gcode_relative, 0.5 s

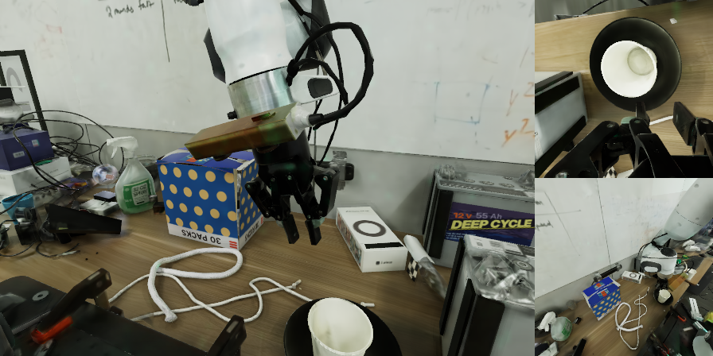R 335 -138 235, -1 -27 -96, 10 96 -27, 28. Camera -5 -249 451, 84 41 -35, 43 -90 -2

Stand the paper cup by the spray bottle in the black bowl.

G91 G1 X0.1 Y1.3 Z-1.0 A0.1 B0.2 C0.0 S28.0
